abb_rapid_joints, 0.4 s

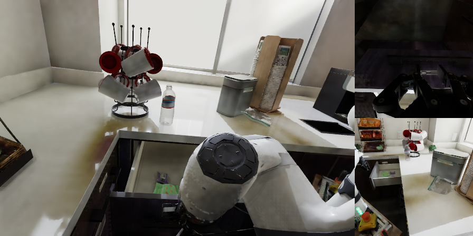R joints 107 37 -47 -127 5 145 102, 335 405 -62, 28 -29 -91, 68 73 -2, 41. Camera 172 682 369, 60 -69 -41, -71 -69 12
MoveAbsJ [106.9,37.0,-47.2,-127.0,5.0,144.7,102.1], vmax, fine, tool0;
g_MoveTo 40.6;

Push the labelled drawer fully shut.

MoveAbsJ [106.4,38.7,-46.8,-125.6,4.8,145.6,103.2], vmax, fine, tool0;
g_MoveTo 40.2;
